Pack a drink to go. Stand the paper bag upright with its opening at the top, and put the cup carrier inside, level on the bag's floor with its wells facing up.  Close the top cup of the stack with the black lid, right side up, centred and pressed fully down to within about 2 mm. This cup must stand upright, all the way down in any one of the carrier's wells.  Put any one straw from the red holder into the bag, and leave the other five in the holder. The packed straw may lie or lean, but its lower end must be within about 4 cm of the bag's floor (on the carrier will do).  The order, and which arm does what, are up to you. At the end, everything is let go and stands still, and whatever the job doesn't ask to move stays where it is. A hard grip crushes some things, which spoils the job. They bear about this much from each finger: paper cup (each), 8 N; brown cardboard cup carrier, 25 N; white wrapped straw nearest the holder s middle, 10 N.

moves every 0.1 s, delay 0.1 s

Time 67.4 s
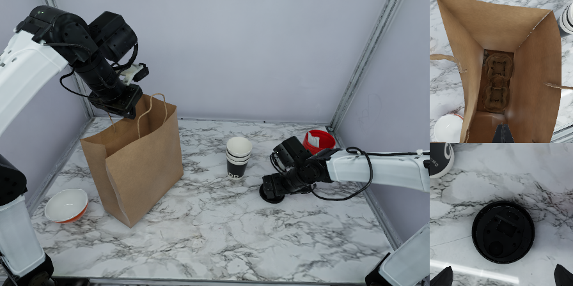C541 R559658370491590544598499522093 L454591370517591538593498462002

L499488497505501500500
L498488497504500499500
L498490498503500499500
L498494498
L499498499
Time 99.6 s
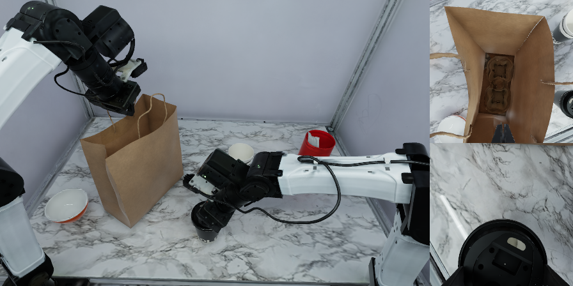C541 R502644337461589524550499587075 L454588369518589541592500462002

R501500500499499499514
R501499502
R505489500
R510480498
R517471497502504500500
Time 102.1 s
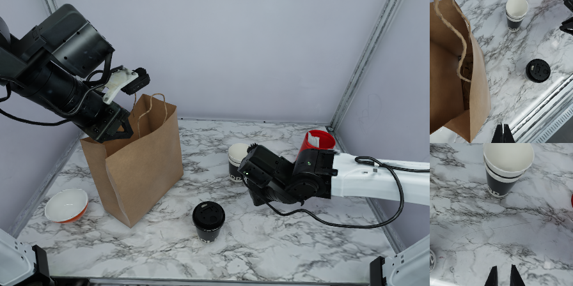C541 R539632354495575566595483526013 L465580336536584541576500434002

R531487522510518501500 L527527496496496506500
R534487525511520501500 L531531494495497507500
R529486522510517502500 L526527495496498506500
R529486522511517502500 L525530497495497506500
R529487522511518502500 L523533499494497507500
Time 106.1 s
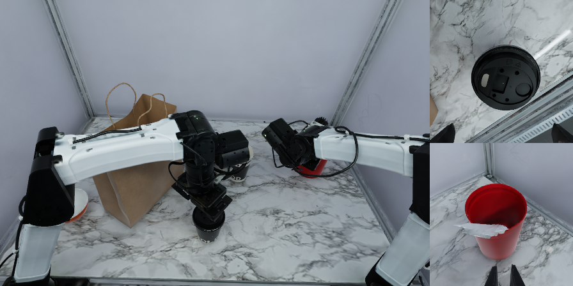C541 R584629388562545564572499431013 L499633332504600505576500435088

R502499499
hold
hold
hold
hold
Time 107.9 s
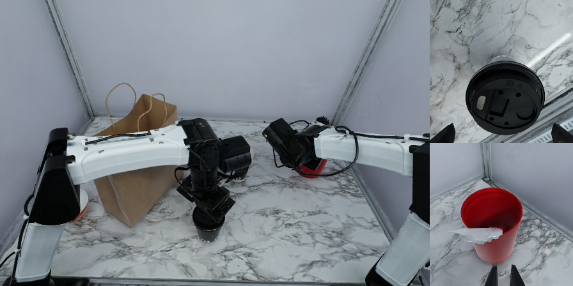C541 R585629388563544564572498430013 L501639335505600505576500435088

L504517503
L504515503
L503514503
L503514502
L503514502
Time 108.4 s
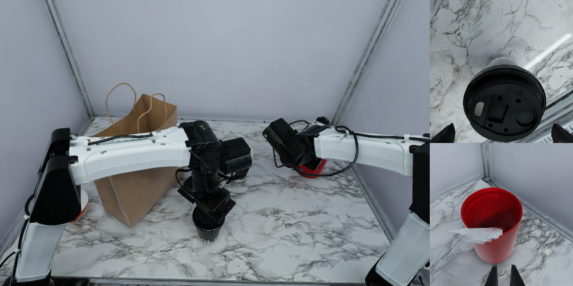C541 R585629388563544564572498430013 L502640335505600505576500435088

L502513502
L501509501
L501503501
hold
hold
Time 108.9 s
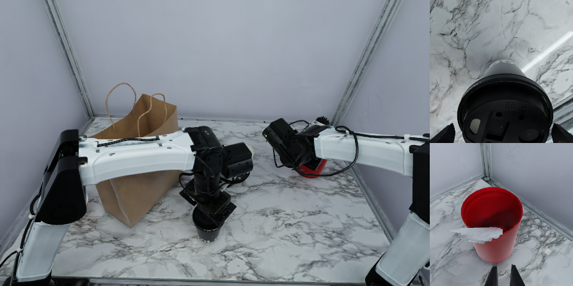C541 R585629388563544564572498430013 L502644336503600505576501435088

L500498500
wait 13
L501498500500500499495
L501498500500500499495
L501498500500500499492
L500498500500500500492
L500498500500500500492
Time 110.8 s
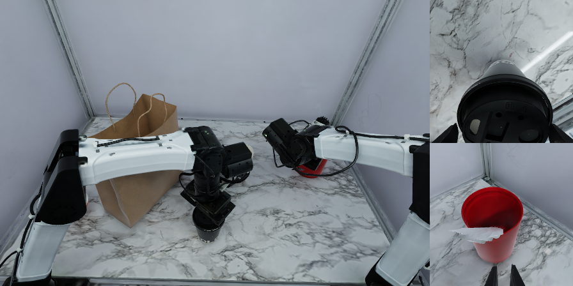C541 R585629388563544564572498430013 L502644336503600504576500435078

L500498500501500500492
L501499501501500499492
L501499501501500499492
L500499500501500500492
L499499500500500500495
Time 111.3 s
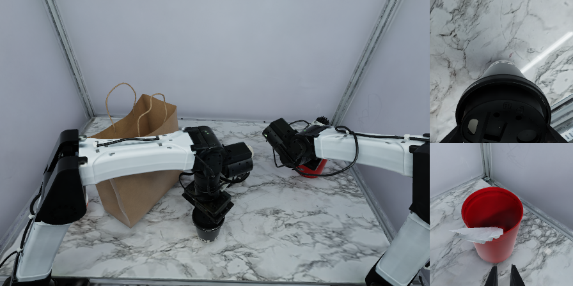C541 R585629388563544564572498430013 L502644336504600504576500435071

L499499500500500500495
L500499500500500500506
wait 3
L500485500
L500470500
L498450501505500496500
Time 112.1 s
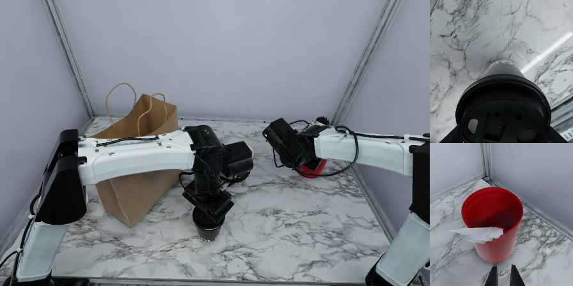C541 R585629388563544564572498430012 L504640336506600505576499435071

L492442500508500494500
L481439500512499493500
L476427502516498490500
L475417504519498486500
L476415504521498484500
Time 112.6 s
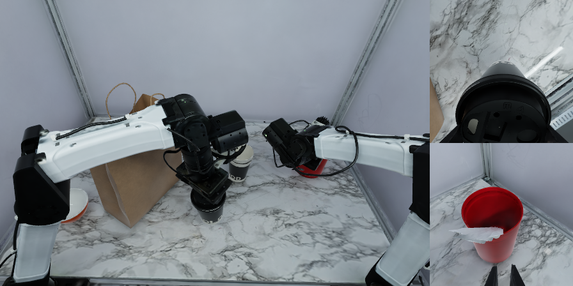C541 R585629388563544564572498430012 L499616337518597518576498435071

L477421504521499484500
L478426503521499485500
L480427503521500485500
L481425502521500484500
L479425501521501483500
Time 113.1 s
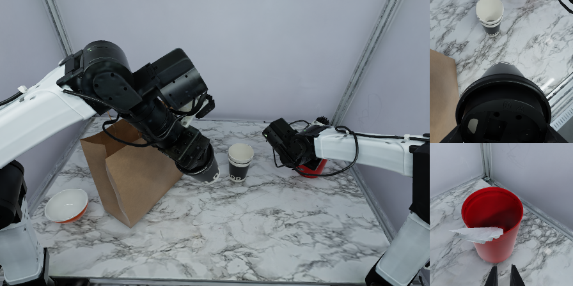C541 R585629388563544564572498430012 L491586339539583540577495436071

L476426502521501483500
L470428504521500483500
L467427507522499483500
L462432513521497484500
L457435519521494485500
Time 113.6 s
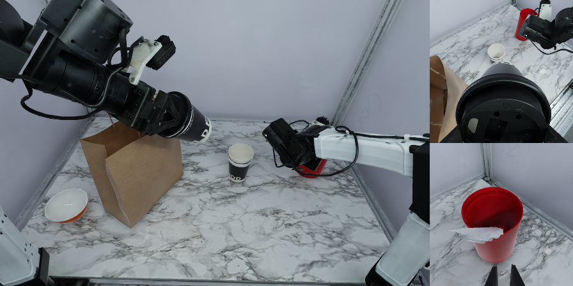C541 R585629388563544564572498430012 L478560338555562556574494433071

L457450524518492489500
L461462523516492493500
L465471522514493495500
L480481518510496497500
L484495521507497500500
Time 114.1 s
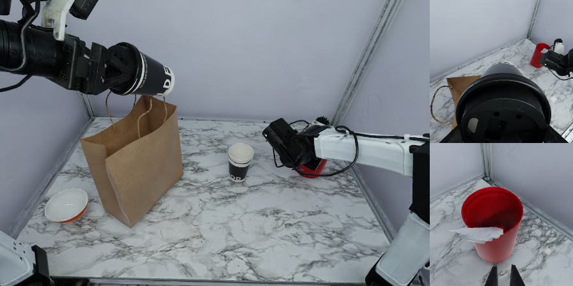C541 R585629388563544564572498430012 L457546345552546572582497443071

L487505524504497501500
L484512529502496503500
L490506523503498501500
L500506519503502499500
L509510517501504499500
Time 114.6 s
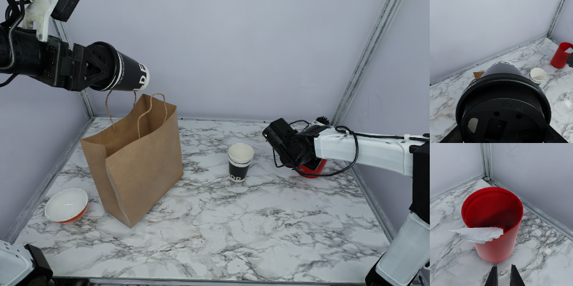C541 R585629388563544564572498430012 L448551352543549576587501450071

L511512518500504499500
L512509518501504498500
L512508516501504498500
L510505514502503498500
L509501512502503497500
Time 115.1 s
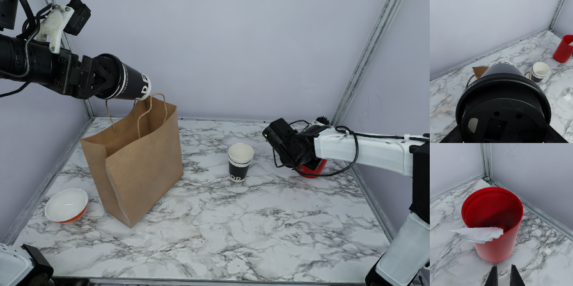C541 R585629388563544564572498430012 L447558356543553573586501449071

L509501512502503497500
L508503512502502498500
L509504513502502498500
L509502511502502498500
L508498510503502498500
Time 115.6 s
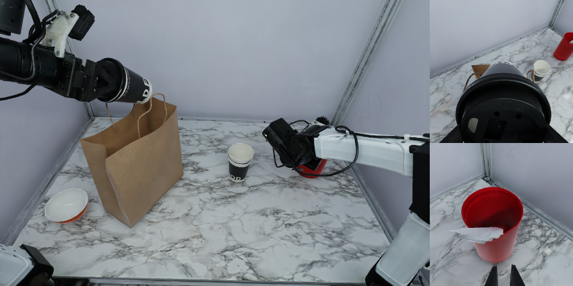C541 R585629388563544564572498430012 L447560357543554572586500449071

L508496509503502498500
L508497509503502498500
L508497509503502498500
L508496509503502498500
L507497508503501498500
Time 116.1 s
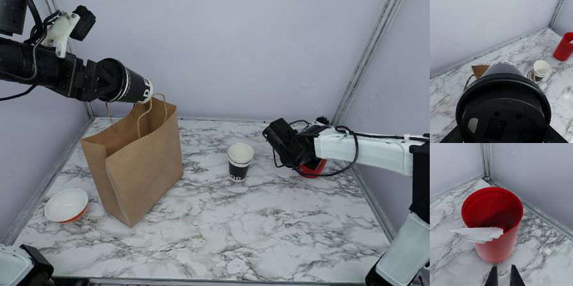C541 R585629388563544564572498430012 L448560358544553572585500448071

L506498506
L504500505
L502500502
hold
hold
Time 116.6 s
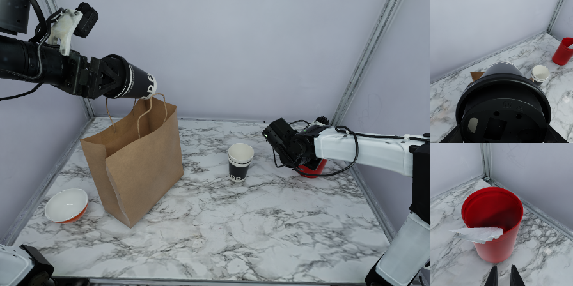C541 R585629388563544564572498430012 L449559360545551573585500448071

hold
L501502499
L501502499
L501502499
hold
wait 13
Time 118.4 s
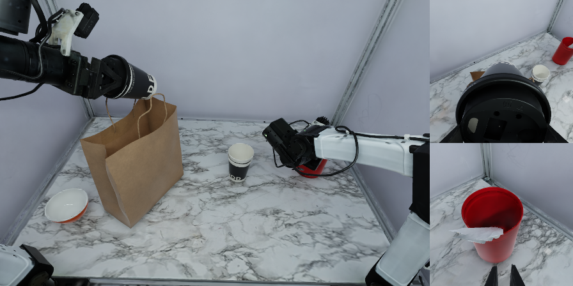C541 R585629388563544564572498430012 L449559360545551573585500448071

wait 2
L504511507493500504500
L508522514487500508500
L512530520481500511500
L512532519480501512500
L507534512479501512500
L503533506480500511500
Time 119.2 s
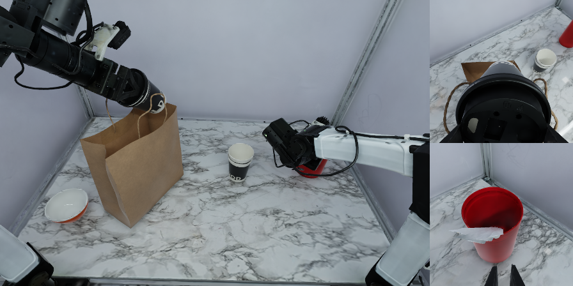C541 R585629388563544564572498430012 L456571369537571560585500447071

L498536501481500511500
L496540499481500511500
L494542496481500511500
L494541496482499510500
L493543495483499510500
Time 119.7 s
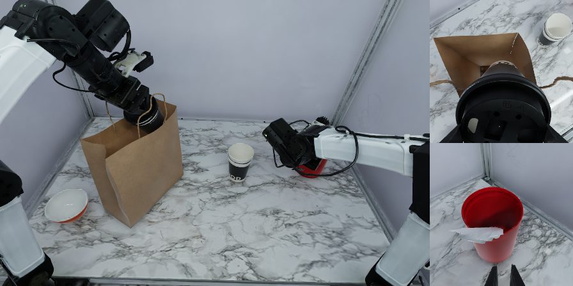C541 R585629388563544564572498430012 L457587371526588541585500447071

L492547493482499511500
L492549493482500511500
L493548494482501510500
L491547492484502511500
L489546489485504511500
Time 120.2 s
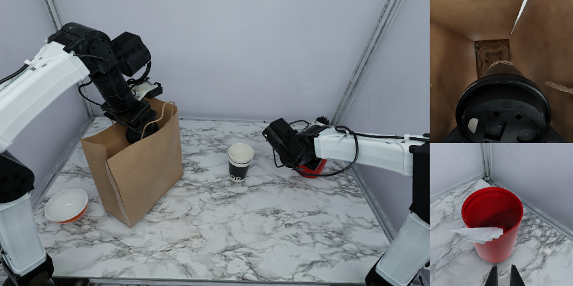C541 R585629388563544564572498430012 L456605369513597521585500447071

L486543487488506511500
L486538488491506510500
L489524492495505506500
L488515493499505504500
L488509493502504503500
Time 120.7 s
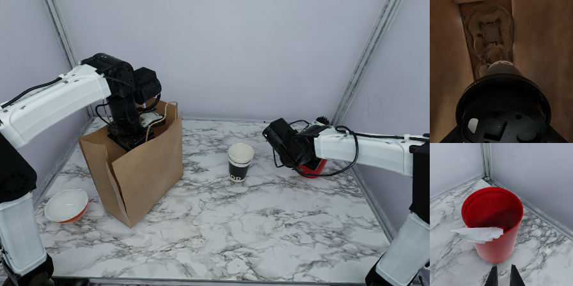C541 R585629388563544564572498430012 L453621365502600506582502443071

L486509491503504504500
L488501494504503502500
L490499495505503502500
L491498495504503502500
L490500493503503502500
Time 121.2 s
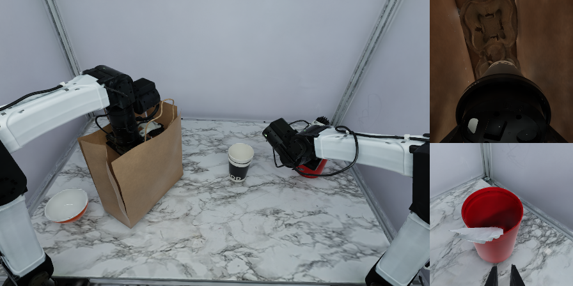C541 R585629388563544564572498430012 L450626363499600506581504441071

L490499494503503502500
L490499493503503502500
L491499493503503502500
L491498494503503502500
L492496495502502502500
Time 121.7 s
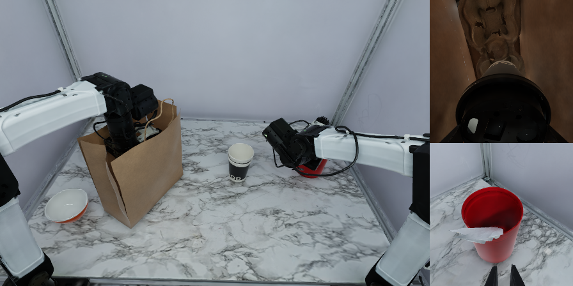C541 R585629388563544564572498430012 L448629361498600506580506440071

L493494496502502502500
L494493496502502502500
L494493496502502501500
L494493496502502501500
L494493496
L495493496
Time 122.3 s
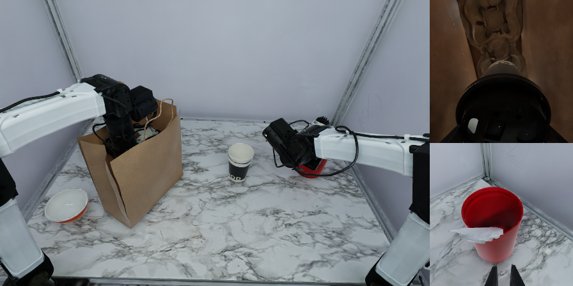C541 R585629388563544564572498430012 L448629361497600508579507440071

L496495497
L497498497
L498501498
L499502498
L499501499
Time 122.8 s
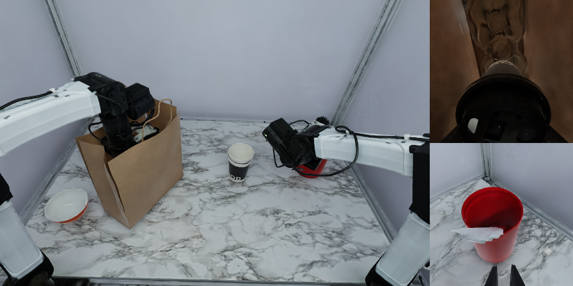C541 R585629388563544564572498430012 L447628361497599510579508439071

L499501499
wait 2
L499502497498500499500
L498503494498499498500
L498503495498499498500
L500501496
L502498499500500497500
L503498499500500497500
L503498500500500497500
L502498500
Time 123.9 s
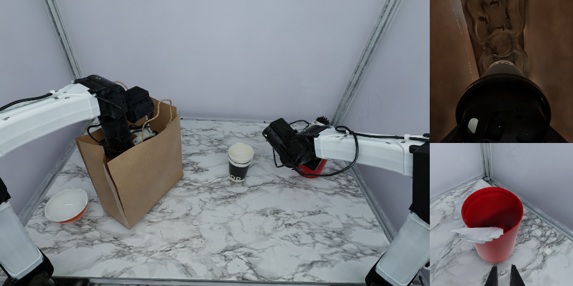C541 R585629388563544564572498430012 L446629359497600508578507438071

L502499501
hold
hold
hold
L499503501
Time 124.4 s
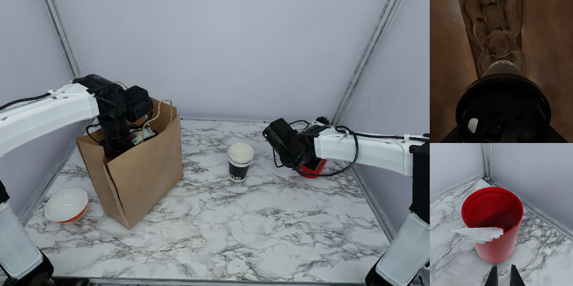C541 R585629388563544564572498430012 L446628359498600507578506438071

L499506501
L500507501
L501508502
L502508503
L501508503
L502508503
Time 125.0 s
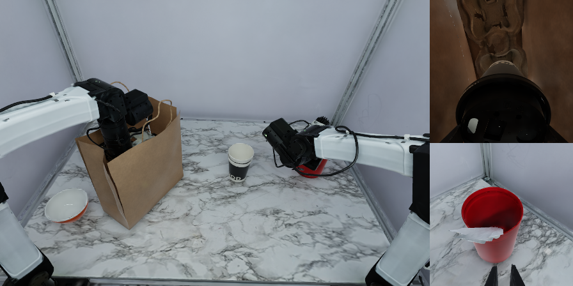C541 R585629388563544564572498430012 L446631358498600506579506438071

L502508504
L502508504
L502509504
L502511503
L502509504
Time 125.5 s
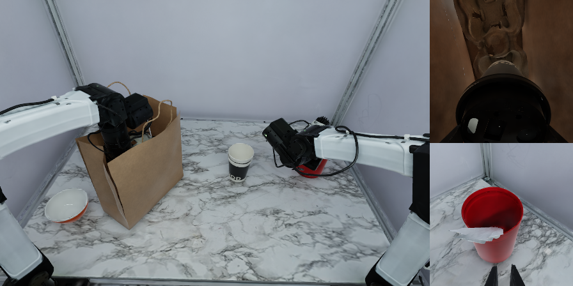C541 R585629388563544564572498430012 L446634358498600506579506438071

L502509504
L502509504
L502509504501499499500
L501509504
L501509505501500498500
